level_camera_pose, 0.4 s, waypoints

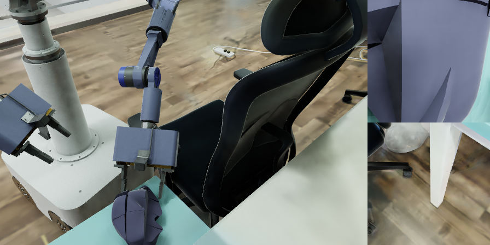R -299 479 488, 70 70 -11, -15 -1 -99, 81. L -97 562 419, -9 65 -76, -99 1 12, 82. Camera 1353, 0 64 77, 100 0 0
R425620372570570489485499401081 L476641355491565424401501512082

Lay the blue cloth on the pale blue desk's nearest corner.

R425620372570570489485499401082 L476639356491565424401501512082
